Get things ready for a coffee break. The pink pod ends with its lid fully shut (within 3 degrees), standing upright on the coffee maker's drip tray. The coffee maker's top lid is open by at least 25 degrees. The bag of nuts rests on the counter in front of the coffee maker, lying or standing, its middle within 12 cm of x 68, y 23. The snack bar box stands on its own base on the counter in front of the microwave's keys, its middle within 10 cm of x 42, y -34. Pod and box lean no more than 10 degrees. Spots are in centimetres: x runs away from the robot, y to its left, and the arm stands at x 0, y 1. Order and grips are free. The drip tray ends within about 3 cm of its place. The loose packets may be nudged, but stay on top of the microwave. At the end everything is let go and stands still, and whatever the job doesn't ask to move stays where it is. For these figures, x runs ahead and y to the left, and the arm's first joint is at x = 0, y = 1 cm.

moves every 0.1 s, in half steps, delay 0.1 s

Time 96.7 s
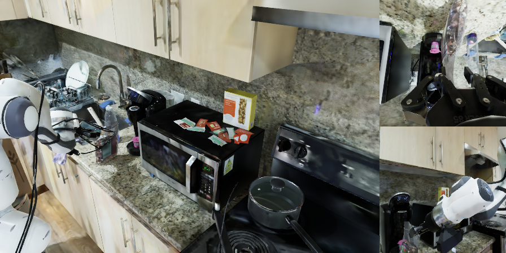C528 R384679564547553571417500555044e370585422

R500498494
R502498494
R502498494
R502498494
R502498494
R502498494
R502498494
R502498494
R502500494
R501500496
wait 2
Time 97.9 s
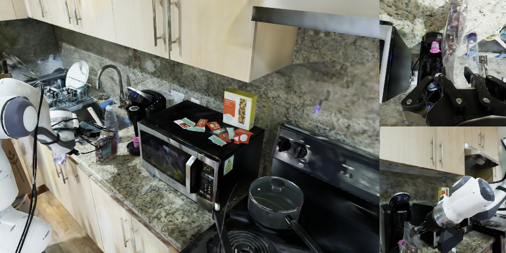C528 R384678563547553571417500555044e370585422

hold
R491476486
R482450469
R483422455500504500540
R483404444499504497540
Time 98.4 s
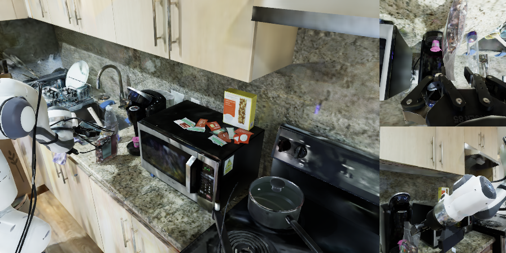C528 R384675562548552571417499556045e369584419

R523398447500512494540
R562400451500520489532
R598406459501528487523
R616414466501530487514
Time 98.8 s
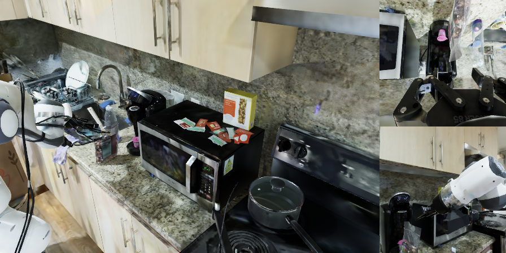C528 R388660556555548568422500563079e365582407

R622418472500532489505
R623418477500532489500
R622416483500532489500
R623414488501532487500
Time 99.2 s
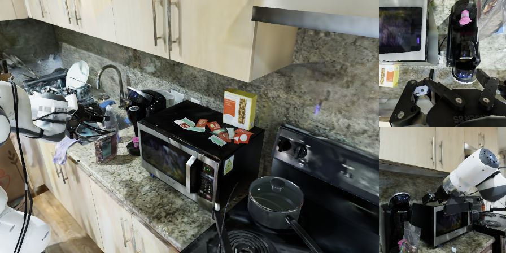C528 R407646550569542559434502575088e363582402

R612428494499528491500
R601442500498524493500
R592454506498520495500
R564474512497514497500
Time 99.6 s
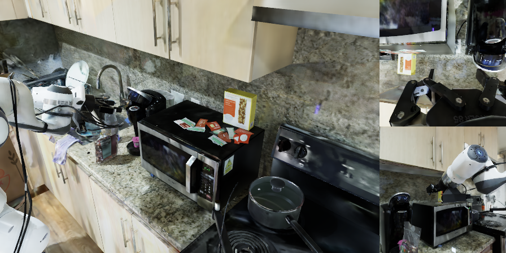C528 R424634546580535548447503585088e364582401

R566482517496512499500
R574482520497512497500
R588478521495516496500
R572484526495512496500
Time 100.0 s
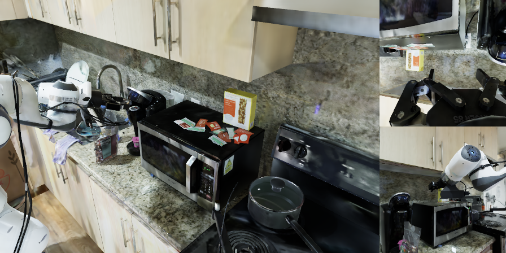C528 R434630544585533542455503589088e365582403

R576486530495510496500
R582488532496510494500
R595486531496512494500
R576492530498510495500
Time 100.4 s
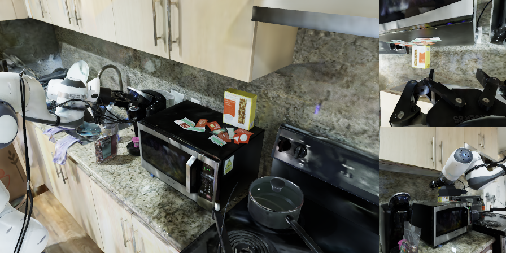C528 R445627544588531536461503592088e367582407

R579496533497510497500
R582500536498510495500
R595500537500512496500
R578504537499510497500
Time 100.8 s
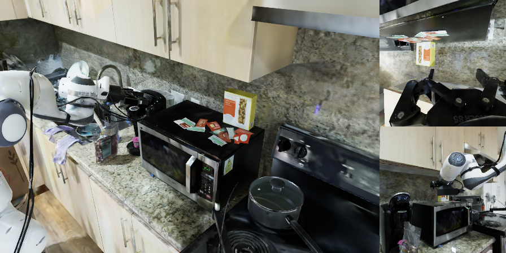C528 R456625545591528530467504594088e371583412

R582508538501510498500
R585508540501510496500
R598508540501512496500
R580510537501508498500
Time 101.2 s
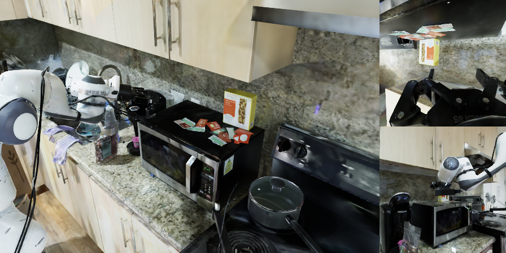C528 R468624546593526525473504596088e375584418

R584514539501510498500
R587514540501510496500
R598512540501512496500
R581514540501508496500
